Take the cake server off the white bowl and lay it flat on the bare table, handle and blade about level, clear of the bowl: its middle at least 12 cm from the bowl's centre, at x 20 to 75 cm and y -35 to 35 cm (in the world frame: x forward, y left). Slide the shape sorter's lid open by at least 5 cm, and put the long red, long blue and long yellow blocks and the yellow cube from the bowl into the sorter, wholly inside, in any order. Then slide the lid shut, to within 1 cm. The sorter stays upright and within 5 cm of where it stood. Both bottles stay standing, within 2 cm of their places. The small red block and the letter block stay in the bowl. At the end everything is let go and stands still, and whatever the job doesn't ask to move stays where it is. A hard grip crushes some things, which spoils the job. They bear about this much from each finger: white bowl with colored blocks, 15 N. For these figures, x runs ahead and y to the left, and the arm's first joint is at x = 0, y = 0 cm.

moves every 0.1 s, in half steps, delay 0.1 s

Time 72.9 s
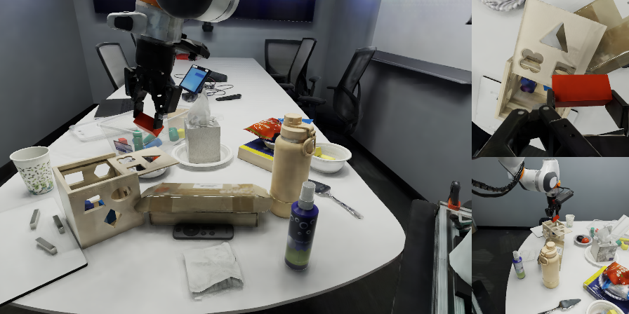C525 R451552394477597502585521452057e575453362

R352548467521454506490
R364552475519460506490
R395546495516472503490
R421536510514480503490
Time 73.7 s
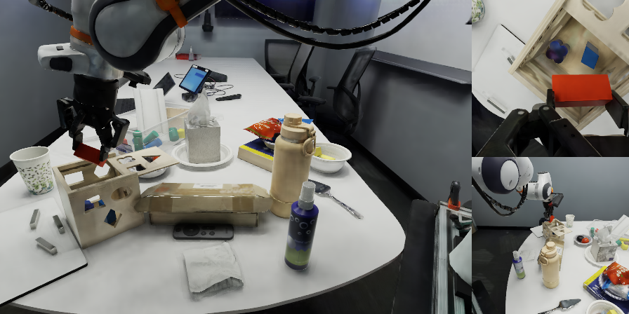C525 R426565382472596504594529480057e557470363

R489490526509498498490
R491492525507498497490
R494496521507498497490
R499500516
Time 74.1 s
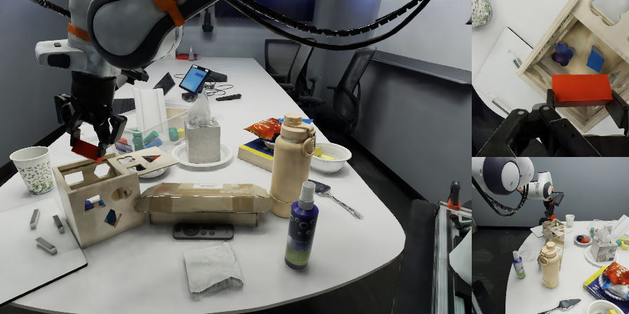C525 R425563384471595506594530481057e557471363

R500502510
R502502502
hold
hold
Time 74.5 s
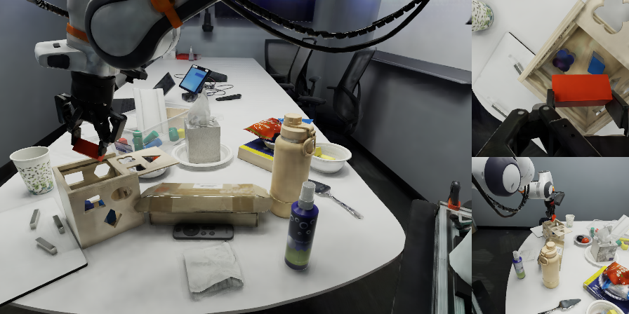C525 R424564386472596507594529482057e556472363

hold
R504498501
R504498501
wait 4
R502506498498500502490
R503514494497498504490
R495540495495496503490
R489564496495496505490
R476588500495496505490
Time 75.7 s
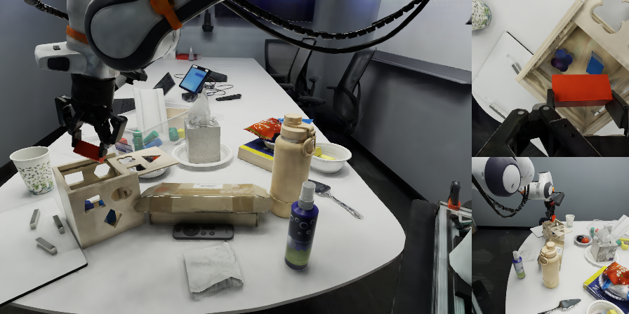C525 R424565386473596507594528483057e555473363

R467602502497498508490
R465588504497498508490
R462568505499500506490
R467538504501500506490
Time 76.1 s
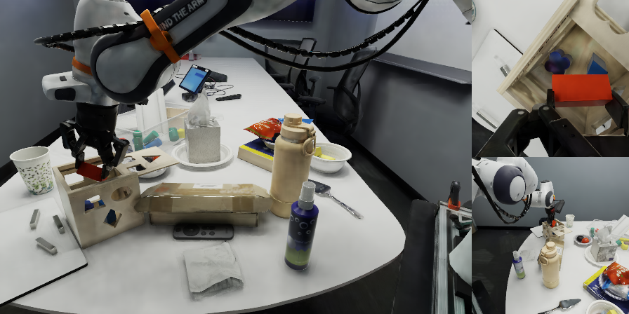C525 R423579385473596505595528483057e552479365

R471514503501500506490
R475502502501500506490
R479498502501500506490
R483502503
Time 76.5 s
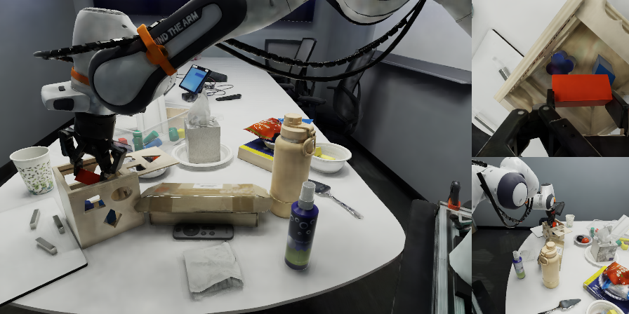C525 R421582386472596505594528483057e551483365

R486504501
R487506502
R491506502
R491514502
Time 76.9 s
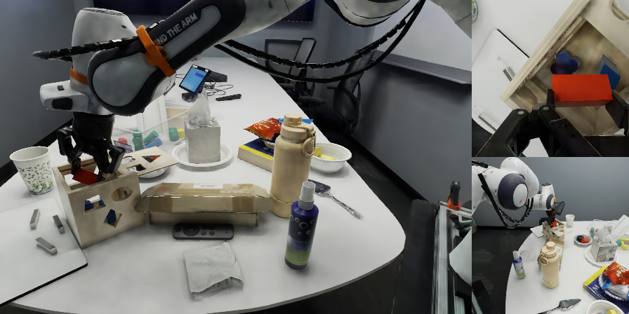C525 R420582386471595505594530483057e550484365

R491520502
R489530502
R486536501
R486538501
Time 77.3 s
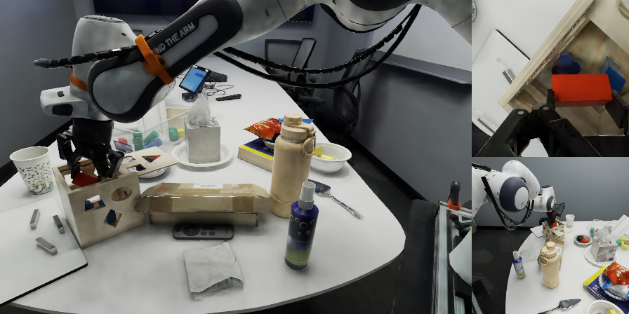C525 R419585386470595505594530483057e549486365

R485534503
R489522504
R491510502
R495500503
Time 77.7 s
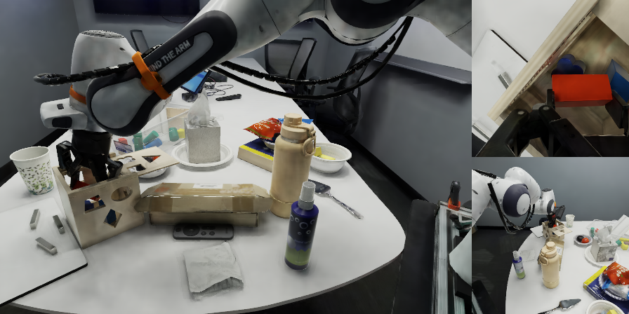C525 R417590386470595505594530483057e547491365

R498496502
R500494502500500500514
R502496500500498500514
R502498500500498500514
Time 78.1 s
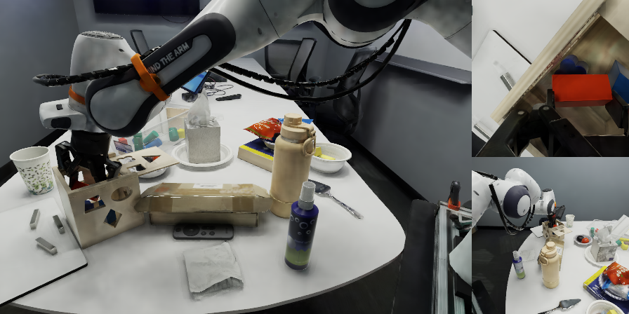C525 R417590386470595505594531483060e547492365

R504500501500500500508
hold
hold
hold
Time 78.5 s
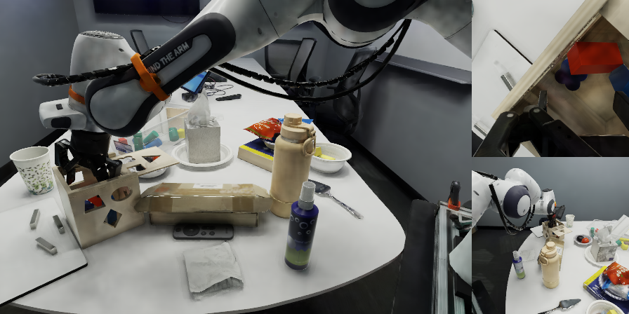C525 R417590386469595505594531484071e547492365

hold
hold
hold
hold
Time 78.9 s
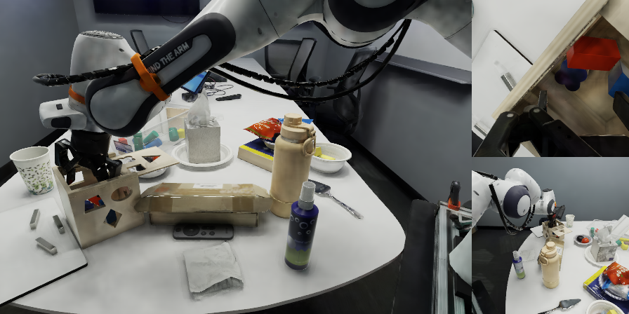C525 R416590387469595505594531484071e547492365

R504500499
R504500499
R504500499
R504498499
R502498498
R502496498
R502496498
R502496498
R502496498
R502496498
hold
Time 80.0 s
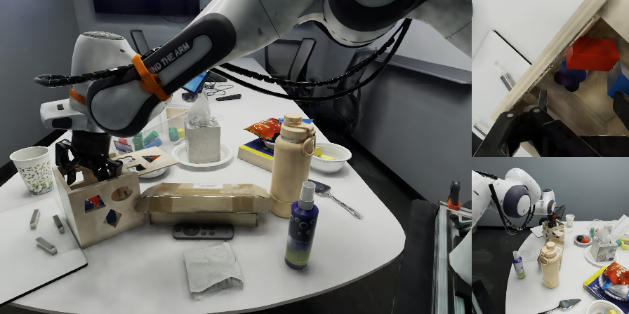C525 R417590387469595505594531484071e547491365

hold
hold
hold
hold
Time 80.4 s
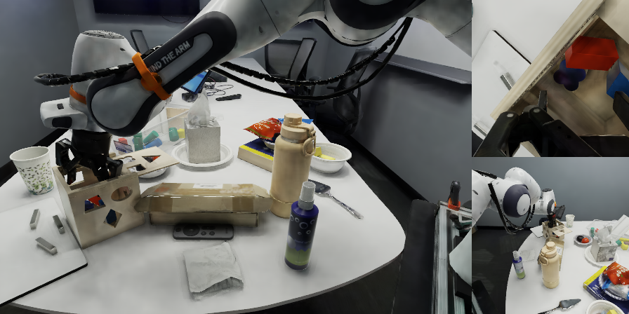C525 R417590386469595505594531484071e547491365

R504486499500500498460
R509472498500500500460
R519438495500500498460
R530410493498500498460
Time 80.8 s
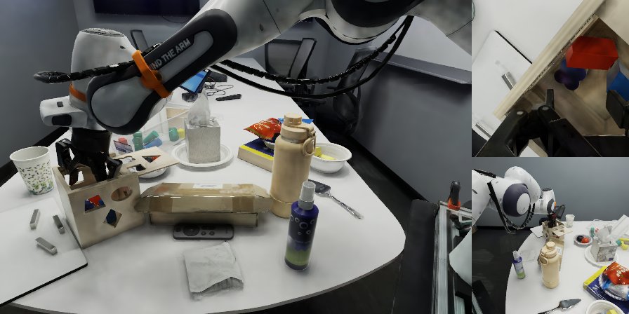C525 R417588387469595506594531484054e548489365

R536400492498504498460
R543402490496508497461
R537432488492520499470
R529464487488532498480
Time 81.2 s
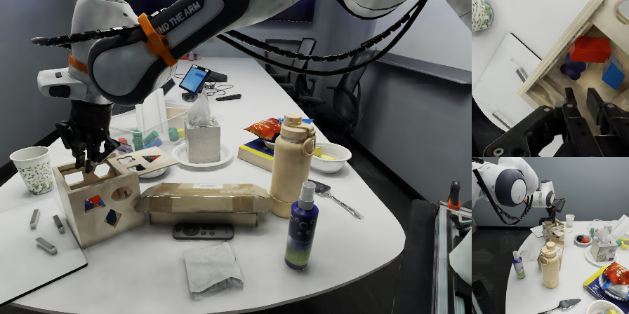C525 R419574387467594507592533481015e552480365

R516490489482550501490
R505504493477564504500
R496506497474580509500
R488504498473592513500
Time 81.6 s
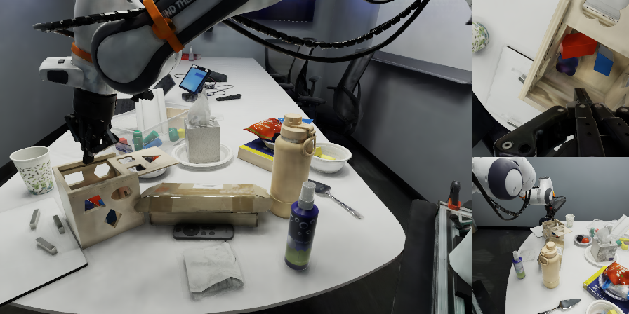C525 R422571386468595508584532455000e554475363

R483500495473598515500
R481498494470602517500
R481496492470602519500
R481496494468602521500
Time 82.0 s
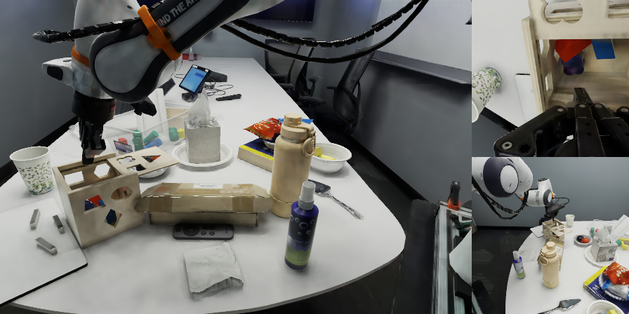C525 R421572387467594512548528417000e553475359

R481496494468602521500
R481496492467600522500
R479498492467600522500
R480500488467600524500
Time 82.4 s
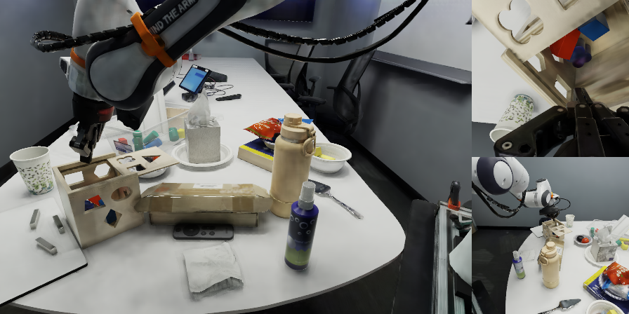C525 R419571388464592516495515401000e551475354

R478502488465598526500
R476504485465598526500
R474506485464596528500
R470508486464596528500
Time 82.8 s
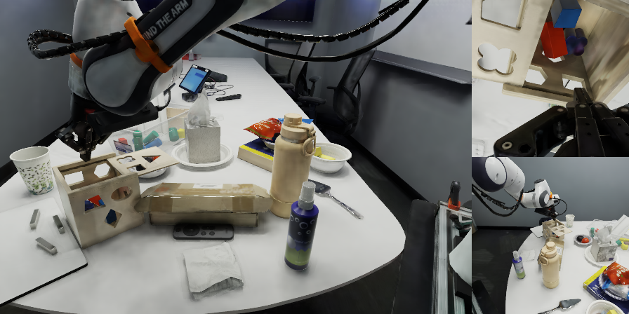C525 R418570389462590519444494417000e551475349

R468512484464594530500
R466514484464594530500
R465514481464592532500
R463514479464592532500
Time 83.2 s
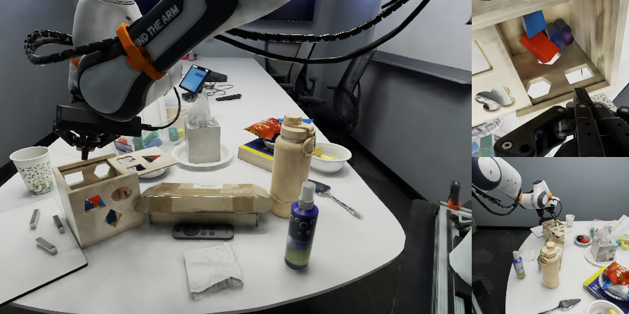C525 R417570391460589523413471460000e549476343

R462512477463590534500
R460512474463590534500
R458512474463588536500
R456512472463586536500
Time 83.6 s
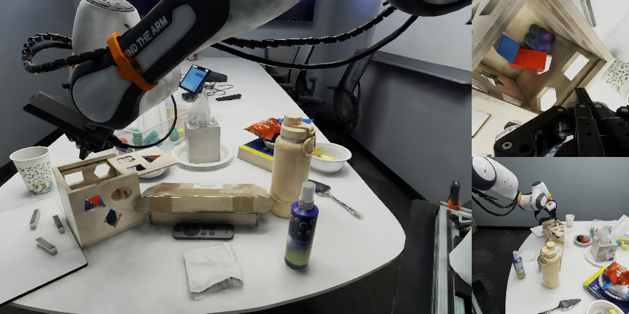C525 R416570392458587526412454514000e548479338

R454510471465580534500
R455510469468572533500
R453510467474558530500
R454510463477548526500
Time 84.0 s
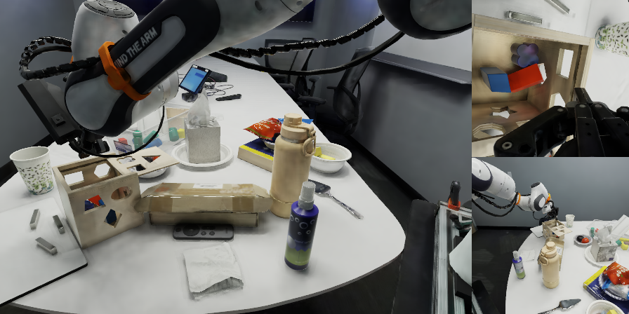C525 R415571394456585530438448558000e547482333

R454512461484532519500
R457510459489520514500
R457510459494506509500
R459510458499498506500
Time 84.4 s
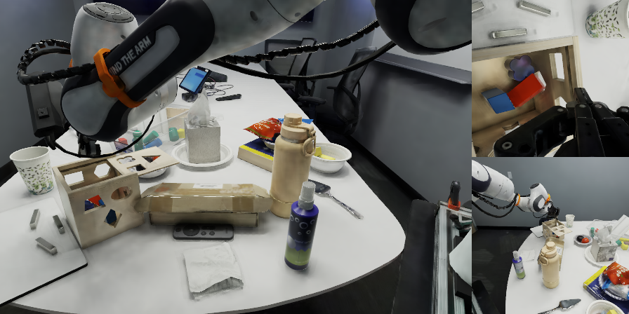C525 R415571395455584532457449574000e546484331

R459508458501494504500
R459508456501492504500
R459510456502492502500
R465508459502492502500
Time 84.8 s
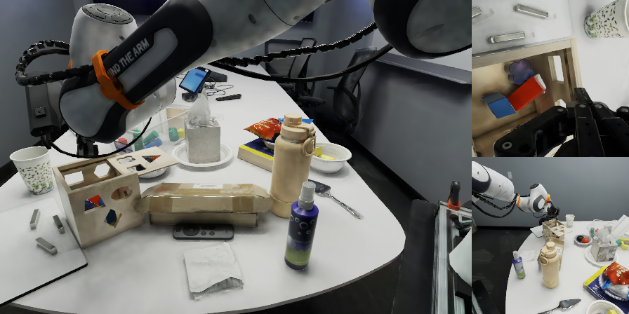C525 R414571394455583532459449575000e546485331

R471504470502494502500
R481496484
R489490496
R495490503
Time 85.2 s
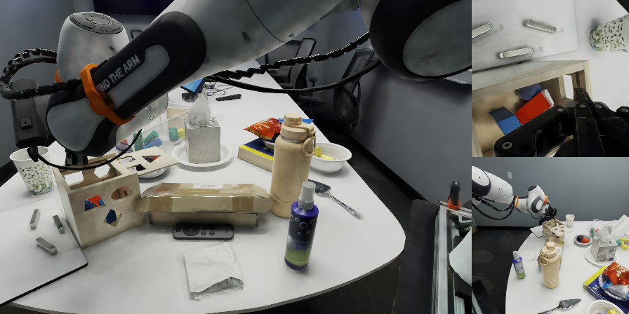C525 R410573389453583531457448574000e544488329

R501492504
R504498501
R506502499
R507502497
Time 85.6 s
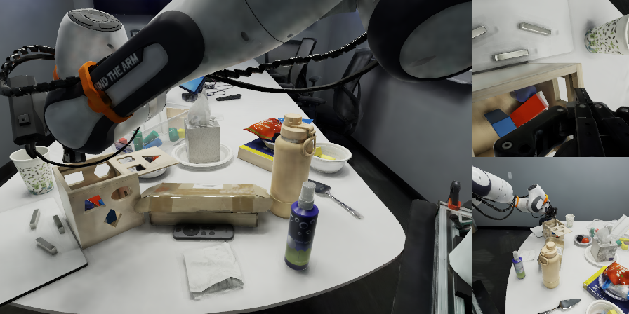C525 R409572390452582532458447574000e544489329

R505502497
R505500497
R503500496
R503498496
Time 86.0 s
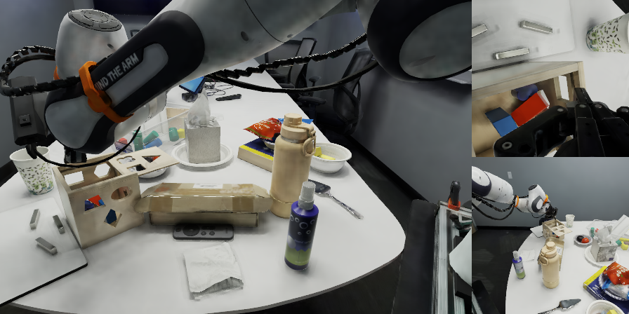C525 R409572390453582531457448574000e544489329

R503498496
R503498496
R503498496
R503510496498498500500
R503520496
R502538498500496500500
R502550500
R499552504
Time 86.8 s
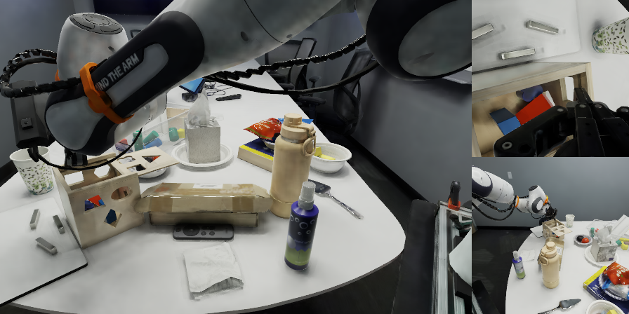C525 R410575389454584529456449574000e544489330

R497552508
R494538509
R490526510505500505500
R490514510505500505500
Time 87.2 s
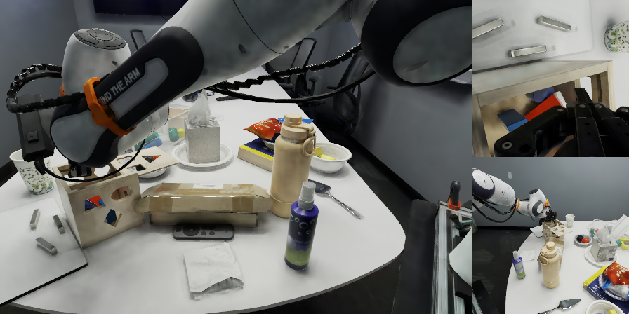C525 R411581388454584528454451574000e543491331

R488508510505500505500
R488506510505500505500
R488506510505500505500
R488506508503500505500
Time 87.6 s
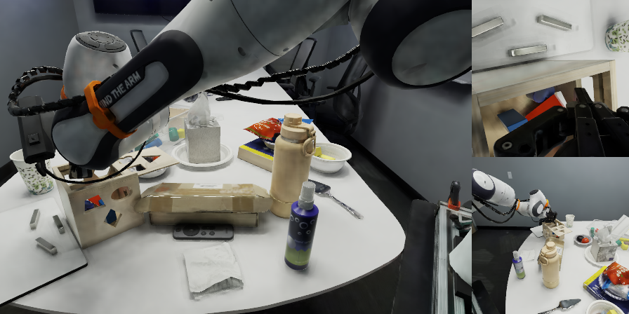C525 R411581388454584528455450574000e543491331

R491508506
R493516505
R495522503
R498530502
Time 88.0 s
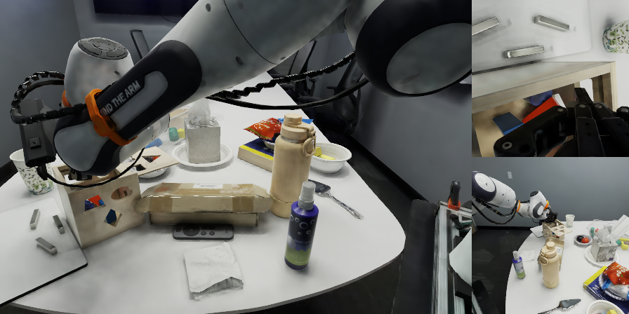C525 R410583389453583529455449573000e543494331

R498536502
R496538499
R496540499
R496536497
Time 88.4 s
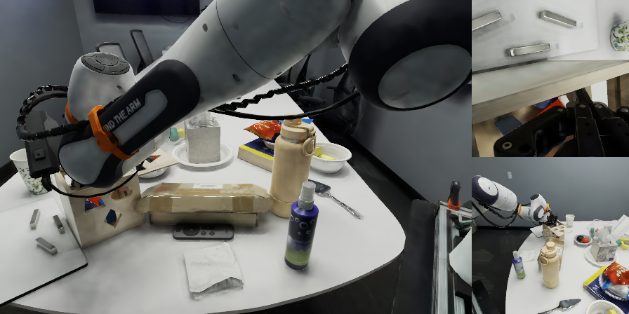C525 R410588390453583530455448573000e542497332

R496532497
R497520495
R497508495
R497500495
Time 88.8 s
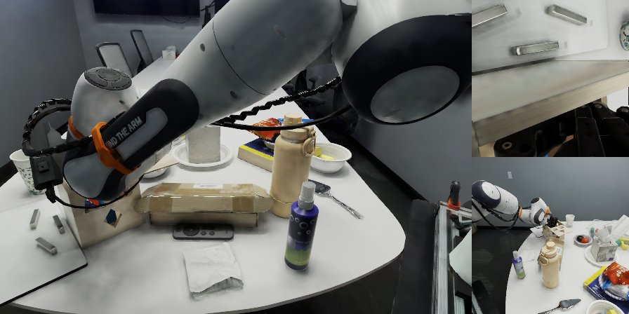C525 R409594390453583530455448573000e541500332

R499496496
R499496496
R501496496
hold
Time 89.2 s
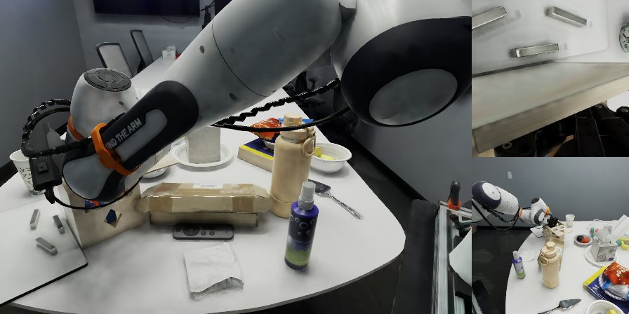C525 R409593390452583530455448572000e541501332

hold
hold
hold
hold
hold
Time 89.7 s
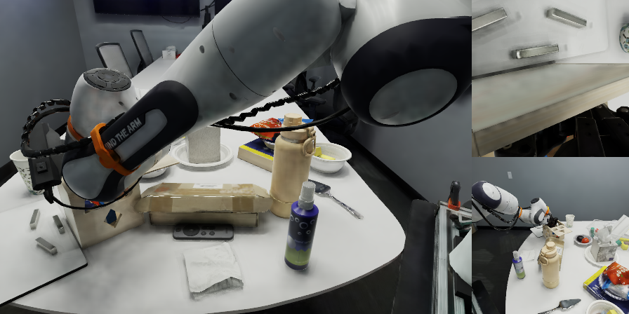C525 R409593390452583530455448573000e541501332

hold
hold
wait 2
R504502501
R506502501
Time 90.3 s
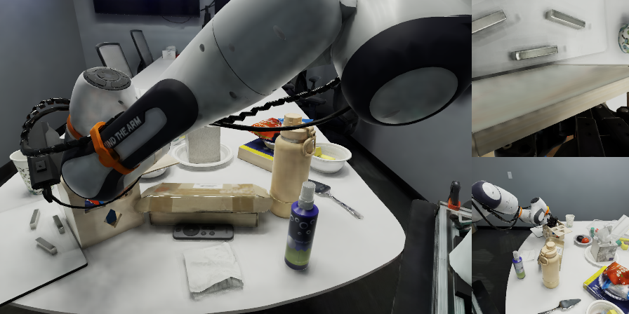C525 R409593390452583529456448573000e541501333

R506502501
R504502501
R504502501
R504502501
R504510501
R502518500
R500524502
R497528504
R495528507
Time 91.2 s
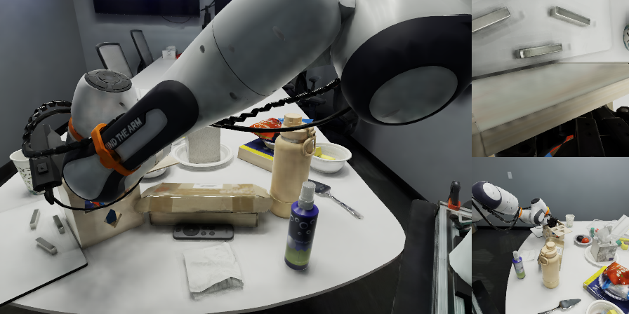C525 R409595389453583529456450574000e541501333

R492530509
R488528508
R486526508
R484520507506498503500
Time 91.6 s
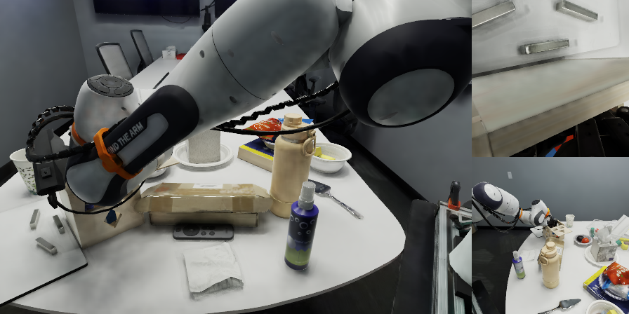C525 R411598389454584528455451575000e540502333

R480514507506498503500
R480510507506498503500
R479508506506498503500
R479508506506498503500
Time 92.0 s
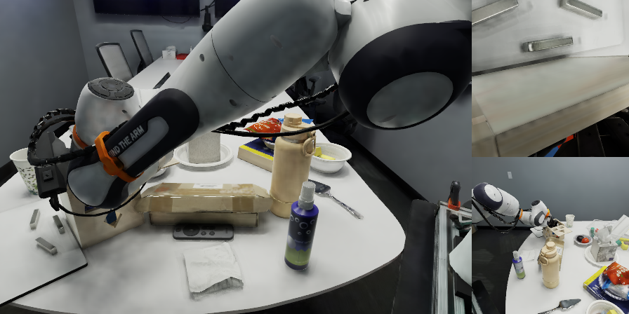C525 R411599389454584528455451575000e540503333

R479508506506498503500
R480508507506498503500
R485504505
R489498504
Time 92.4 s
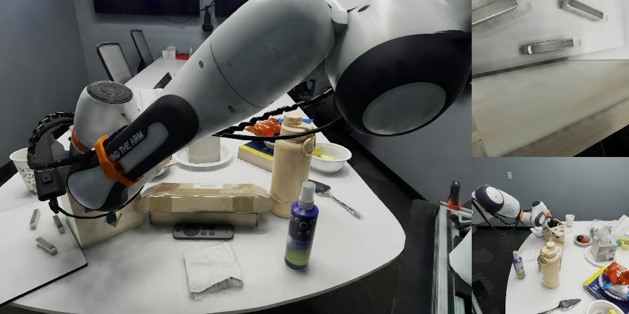C525 R410600390454584529455450574000e540505334

R493496503
R498496502
hold
R502496500
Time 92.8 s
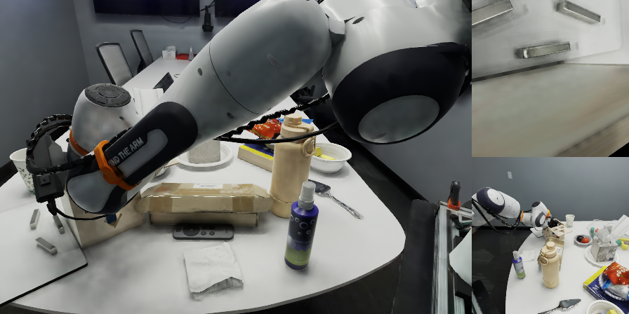C525 R408600390453583530455448573000e540506334

R502496498
R502496498
R502498498
hold
hold
R502498498
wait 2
R506500499
R508500499499500496500
R513500498497498493500
R515500497496498491500
R519500497494498489500
R521500496493496484500
R523498496493496484500
R523498496491496484500
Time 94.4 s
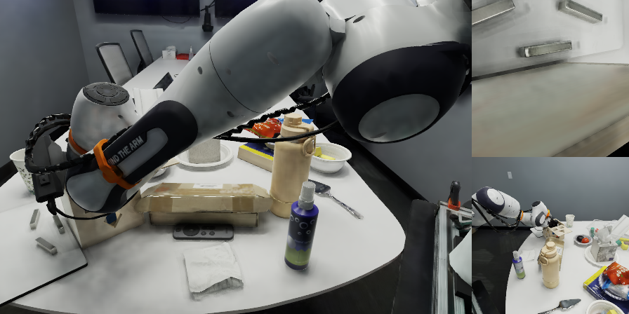C525 R409600390455584529454450573000e540506334

R523498496491494484500
R523500494491492484500
R521498494493492484500
R518498493492492486500
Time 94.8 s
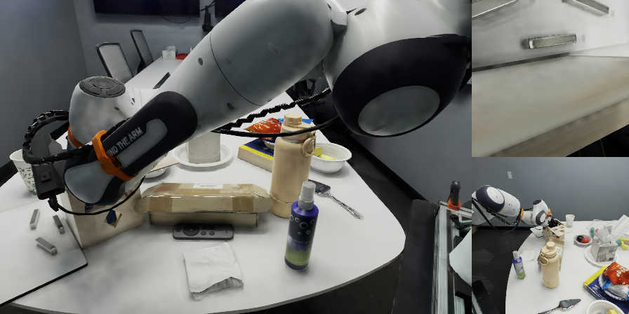C525 R411600390459587528451453574000e540505335

R514498490492494488500
R512498490492494490500
R508498491493494493500
R506498491493494495500
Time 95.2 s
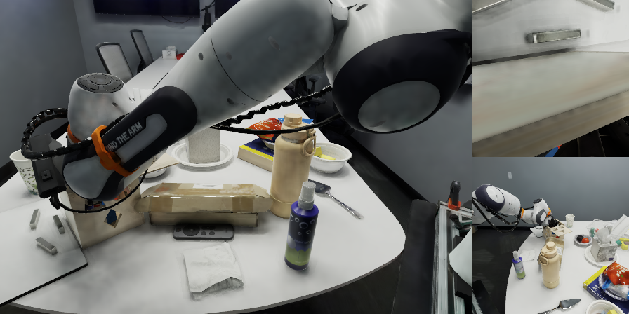C525 R412600390461588527450455574000e540504335

R505498493493494495500
R505498493495494495500
R503498494494496497500
R501498496
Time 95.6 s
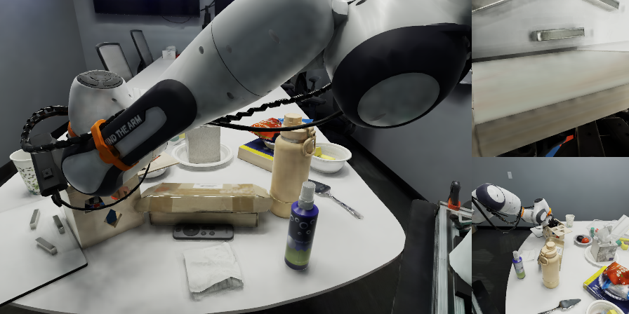C525 R413600390463590524447458574000e540503336

hold
hold
hold
hold
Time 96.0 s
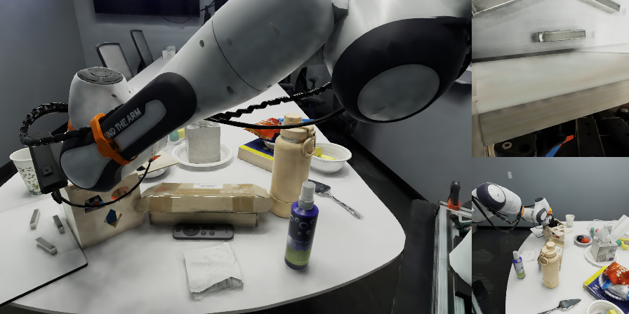C525 R413600389463590523446459574000e540502337

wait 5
R496496501
R492488501
R486484501505502505500
R481480505508502512500
R476480508513502519500
R474484509516504525500
R482496509514504521500
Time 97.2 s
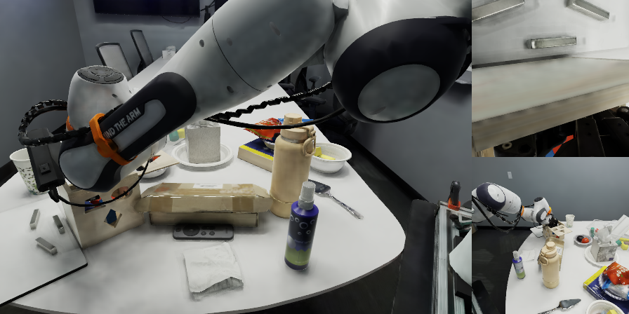C525 R410597390459588524448455573000e540502336

R488508508511506516500
R494514509508506510500
R494512511507506507500
R494506509507506507500
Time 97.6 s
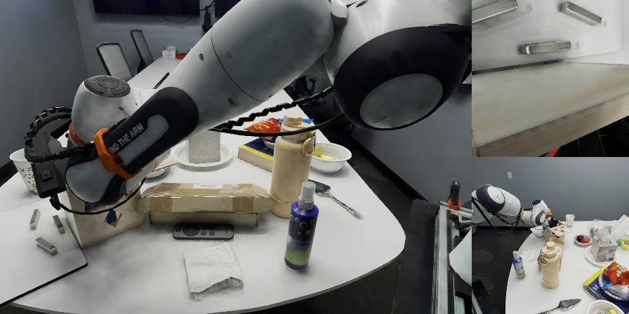C525 R409599390454585528450450571000e540503335

R493500507505504507500
R491498504505504507500
R491496502505504507500
R491496502505504507500
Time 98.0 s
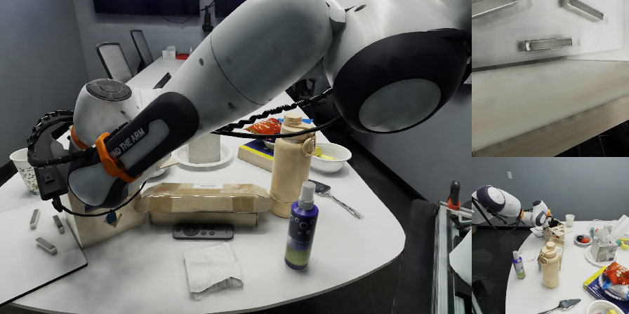C525 R409599391454584528451449571000e540504335

R491496502505504507500
R493500503503504507500
R496502501
hold
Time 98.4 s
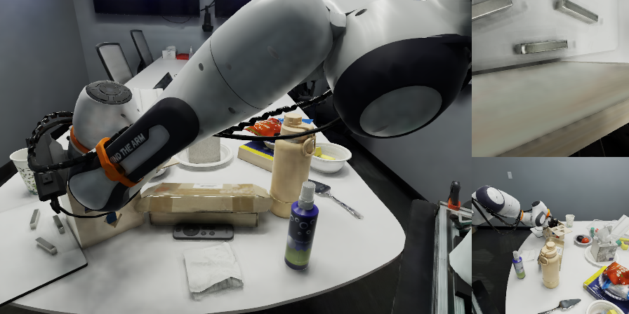C525 R409599391452583530453447570000e540505334

hold
hold
hold
hold
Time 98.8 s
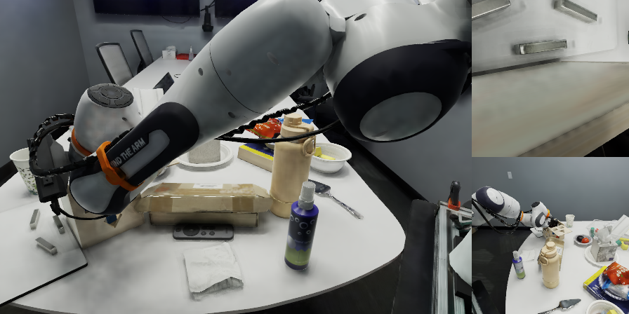C525 R408599391452582531454446571000e540506334

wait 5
R500498500
R502500500
R504500503
R506500503
R506500503
R506500503
R506500503
R508500503498498498500
R509502504499498496500
R512502502499500494500
R513504498498500491500
R515504495498500487500
